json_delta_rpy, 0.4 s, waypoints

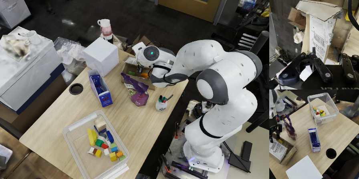R 486 -282 189, 33 -42 -84, -19 85 -50, 51. Camera 144 478 1163, 25 -49 -83, -89 -45 0

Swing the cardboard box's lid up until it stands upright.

{"arm": {"position": {"x": 0.1, "y": -10.4, "z": -20.8}, "rotation": {"roll": -6.7, "pitch": -2.9, "yaw": -1.3}, "grip": 0.58}}
